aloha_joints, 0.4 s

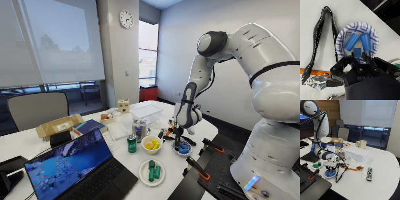R joints -25 45 5 -140 -17 178 -33, 375 -85 27, -10 10 -99, -46 88 14, 39. Camera 87 492 612, 67 -65 -34, -69 -73 3
[-0.441, 0.787, 0.092, -2.438, -0.293, 3.098, -0.580, 0.45]

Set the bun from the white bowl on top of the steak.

[-0.474, 0.685, 0.124, -2.495, -0.288, 3.049, -0.584, 0.44]
